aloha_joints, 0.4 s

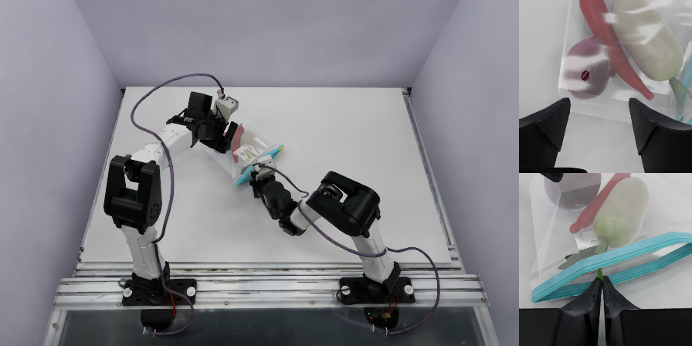R joints 53 122 46 66 28 4, 361 41 45, 90 41 -16, 42 -91 2, 4. L joints -16 109 82 -25 11 14, 452 150 104, 53 -36 -77, -56 -83 0, 65. Camera -170 29 967, 50 -1 -86, -1 -100 0
[-0.282, 1.904, 1.438, -0.436, 0.197, 0.250, 0.73, 0.916, 2.131, 0.800, 1.157, 0.487, 0.070, 0.04]

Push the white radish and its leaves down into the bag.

[-0.285, 2.019, 1.594, -0.505, 0.338, 0.413, 0.73, 0.922, 2.135, 0.804, 1.165, 0.509, 0.077, 0.00]
